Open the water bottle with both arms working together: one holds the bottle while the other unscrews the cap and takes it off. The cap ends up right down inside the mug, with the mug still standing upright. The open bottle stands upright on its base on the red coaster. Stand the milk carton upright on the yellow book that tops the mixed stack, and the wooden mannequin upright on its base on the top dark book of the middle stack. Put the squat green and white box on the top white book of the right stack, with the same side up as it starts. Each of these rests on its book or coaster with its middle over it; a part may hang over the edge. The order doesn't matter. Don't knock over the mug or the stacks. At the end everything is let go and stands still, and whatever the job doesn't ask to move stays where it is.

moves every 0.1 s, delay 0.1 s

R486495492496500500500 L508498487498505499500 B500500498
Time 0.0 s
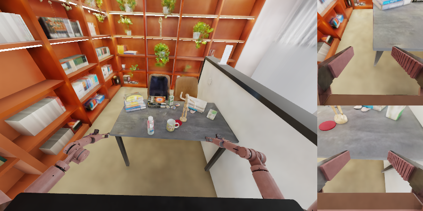C537 R614683382501567574600500499081e612628255 L390680386500564576600502499081e382627256 E500537

R470488484493500500500 L519496472496510499500
R460483480492500500500 L518497472496510500500
R454481476490500501500 L516498476496509499500
R462483482492500501500 L510499486498505499500
R473487488495500501500 L503502496
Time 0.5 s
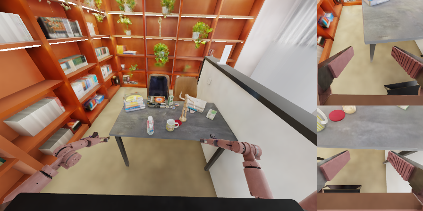C537 R596676371501579562600499499081e600628257 L397678375511569572599499485081e375625251 E500537

R485493494 L502502499
R494497500 L503502499
L502502499
L502501499
hold
B505500497
B510499494
B515499492
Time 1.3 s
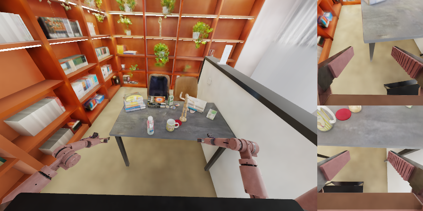C537 R593674370501580560600500499081e596628259 L397678375512569572599499484081e374625252 E500537

B518498490
B519498490
B519498489
B519498489
B519497489
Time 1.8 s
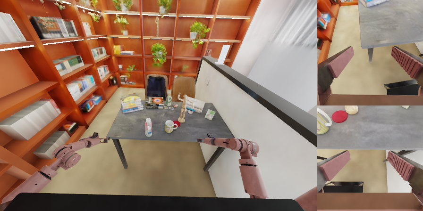C538 R595676367501580560600500499081e599629255 L400679372512569572599499484081e377627248 E500537

B519497489
B519497489
B519497489
B519497489
B519497489
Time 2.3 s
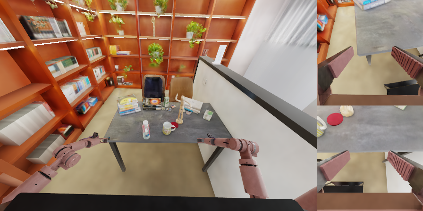C537 R597676372501580560600500498081e599629260 L402679378512569572599499484081e378627254 E500537

B519498489
B519498489
B519498489
B520497490
B520497489
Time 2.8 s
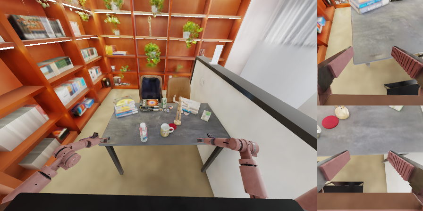C537 R595672368501580560600500498081e597626256 L400676375512569572599499483081e376623251 E500537

B520497489
B519497489
B519497489
B519497489
B519498489
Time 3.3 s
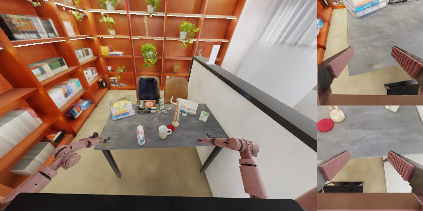C537 R597673369501580560600500499081e600626257 L402677374512569572599499484081e378624250 E500537

B519498489
B519498489
B519497489
B519497489
B519497489
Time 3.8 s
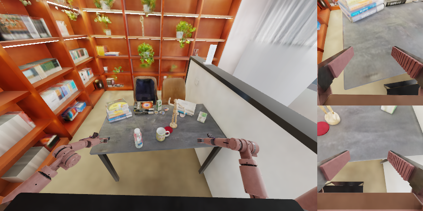C537 R596672368502580560600500498081e598625256 L401675375513569572599499483081e376623251 E500537

B519498489
B519498489
B520498489
B520497490
B520497490
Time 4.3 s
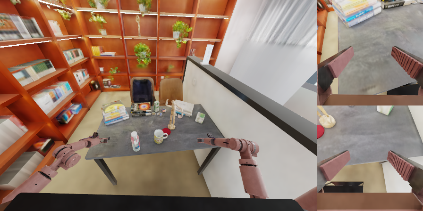C537 R594673369502580560600500497081e596627257 L399677377513569572599499483081e374624253 E500537

B519497489
B519498489
B519498489
B519498489
B520497489
